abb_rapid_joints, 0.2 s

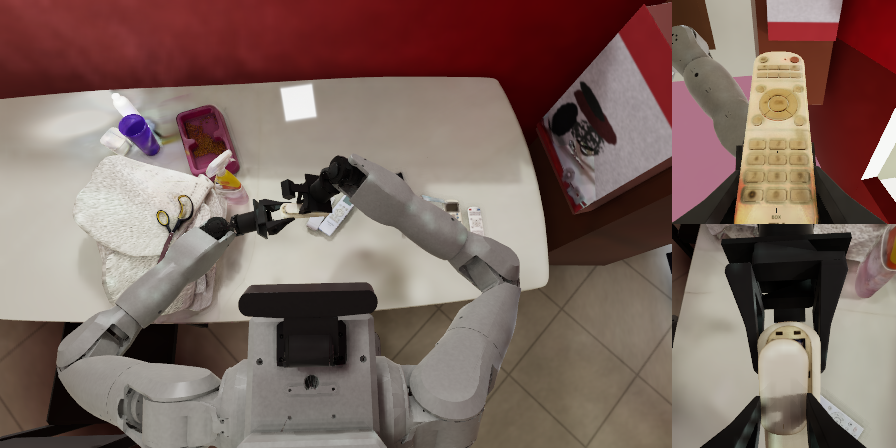R joints -45 -35 55 111 -2 -52 74, 466 44 285, -10 55 -83, 99 15 -2, 28. L joints 14 53 -45 -102 -123 24 -46, 464 80 253, 17 -96 22, 98 18 1, 44. Camera 79 -27 1302, 31 -2 -95, -2 -100 1
T_ROB_R: MoveAbsJ [-45.1,-35.5,54.6,111.3,-2.3,-51.8,73.5], vmax, fine, tool0;
T_ROB_R: g_MoveTo 28.0;
T_ROB_L: MoveAbsJ [13.8,53.0,-44.7,-102.5,-123.3,23.6,-45.9], vmax, fine, tool0;
T_ROB_L: g_MoveTo 44.1;

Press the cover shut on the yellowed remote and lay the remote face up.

T_ROB_R: MoveAbsJ [-44.7,-34.5,54.8,110.0,-2.3,-49.9,73.0], vmax, fine, tool0;
T_ROB_R: g_MoveTo 0.0;
T_ROB_L: g_MoveTo 0.0;
